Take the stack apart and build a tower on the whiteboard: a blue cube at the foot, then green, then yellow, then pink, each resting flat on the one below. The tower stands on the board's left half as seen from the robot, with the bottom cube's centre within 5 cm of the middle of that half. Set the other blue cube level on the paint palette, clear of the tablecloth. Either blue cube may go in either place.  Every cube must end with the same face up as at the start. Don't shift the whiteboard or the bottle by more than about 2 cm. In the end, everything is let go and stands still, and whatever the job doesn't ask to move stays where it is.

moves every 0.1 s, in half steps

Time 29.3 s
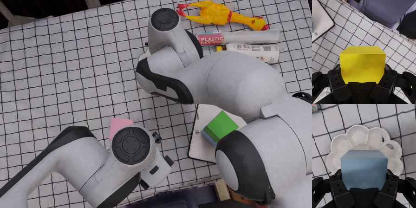C578 R506763342500600500493500400065e550629261 L489727263500600500426500432065e421606184

hold
hold
hold
hold
hold
R500500500500500500520
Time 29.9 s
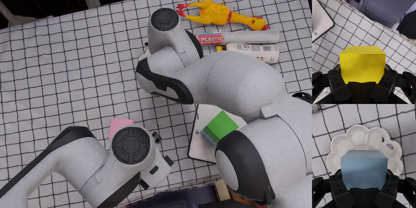C578 R506763342500600500493500400065e550629261 L489727263500600500426500432065e422606184

R500500498500500500520
R500500498500500500520
R500498500500500500513
R500486500
R500474500
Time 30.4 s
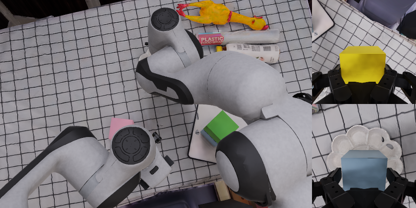C578 R506762342501600500493500400085e550628259 L489727263500600500426500432065e422606184

R502450499
R503436495
R530438485
R557452476
R592468466
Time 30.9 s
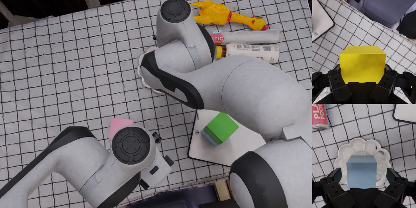C578 R515748340501600500492500400085e554619250 L489727263500600500426500432066e422606184

R606470461
R615474455
R615480455
R613486457 L513498505
R615486457 L526496510
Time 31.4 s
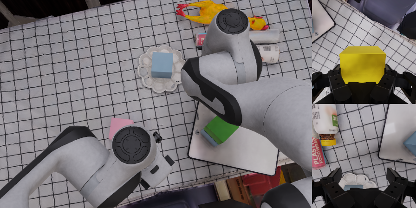C578 R545742329501600500492500400085e562611236 L490727264500600500426501432066e424606185

R615484457 L562492523
R615484457 L588488529
R614484459 L614484539
R614484459 L619482542
R615484457 L621480545
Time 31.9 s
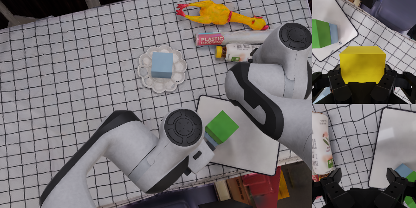C578 R576738319501600500492500400085e567606224 L516724272501600501426501432065e445605194

R615486457 L621480545
R612486459 L619484544
R610486462 L619486544
R590486468 L600492538
R572490474 L581496529
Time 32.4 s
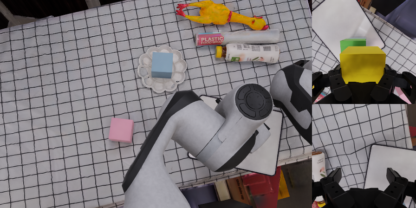C578 R602734309500600500492500400085e570605217 L544721282500600501426501433064e471611199

R543494483 L545502519
R529496490 L524506512
R509498496 L507504504
hold
L500496500
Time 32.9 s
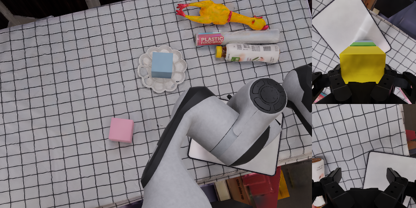C578 R609733307500600500492500400085e571605216 L551723285500600500426500433065e478615201

L498496501
L498496501
L500496500
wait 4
L500510500500498502490
L500522502
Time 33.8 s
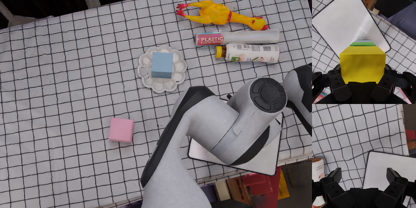C578 R609733307500600500493500400085e571605216 L550723285499600500427499432065e478615201

L501528502
L503526503
L502516500
L501510502
L501506502
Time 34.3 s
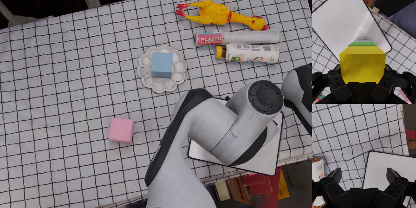C578 R609733307500600500493500400085e571605216 L550727285499600500427499432065e480616202

L504504501
L504502501
hold
hold
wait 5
L500500500500498500520
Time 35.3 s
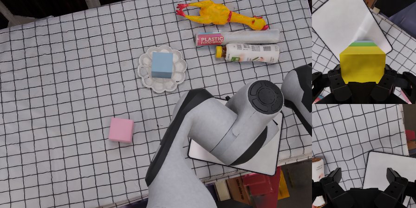C578 R609733307500600500493500400085e571605216 L551728285499600500427499432065e480616202

L500500500500498500520
L500500500500500500520
L500500500500500500513
L498488500500500500505
L498474500
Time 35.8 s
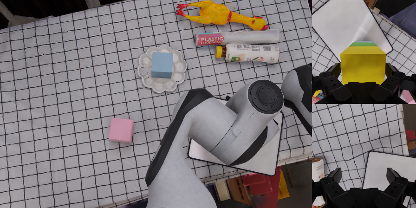C578 R609733307500600500493500400085e571605216 L551727285500600500427500432085e479616202

L496446499
L494428499
L474438498500494502500
L453458497500488502500
L422490498500482500500
